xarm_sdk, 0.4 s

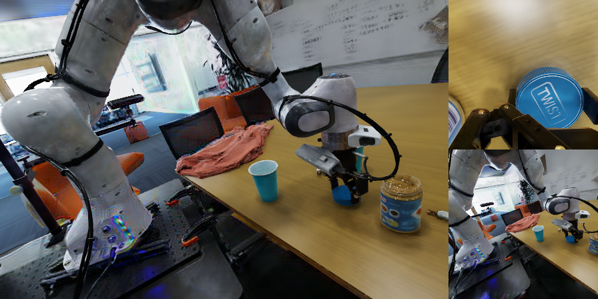R 578 -204 19, 2 0 -100, 16 99 0, 71. Camera 130 -580 459, 31 88 -37, 87 -41 -26
arm.set_servo_cartesian([577.5, -204.0, 18.7, -179.9, 0.9, 170.7])
arm.set_gripper_position(697)

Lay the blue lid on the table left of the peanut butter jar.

arm.set_servo_cartesian([579.8, -204.1, 12.0, -180.0, 0.3, 169.4])
arm.set_gripper_position(310)
